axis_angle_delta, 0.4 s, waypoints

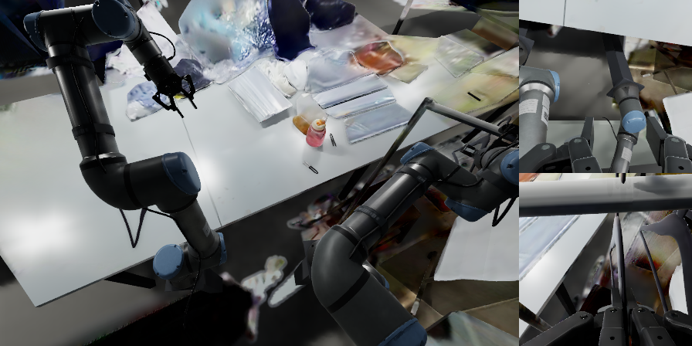R 187 -748 484, 54 -53 -66, -70 -72 1, 5. L 410 181 554, -41 -41 -81, 56 -82 13, 48. Camera -181 -19 1086, 52 -3 -85, -8 -100 -1

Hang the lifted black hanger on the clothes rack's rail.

right position: -0.1 0.1 -1.5; rotation: -0.69 -0.72 0.01 7.4; gripper: 0.0
left gripper: 4.8
